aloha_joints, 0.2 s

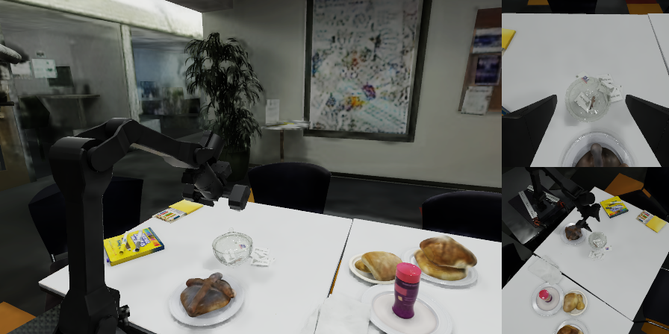R joints 8 99 72 -24 0 0, 455 64 194, 63 9 -77, 13 -99 0, 84. Camera -165 -434 538, 80 53 -28, 54 -84 -2
[0.140, 1.724, 1.263, -0.417, 0.002, 0.006, 0.98]

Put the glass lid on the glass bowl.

done
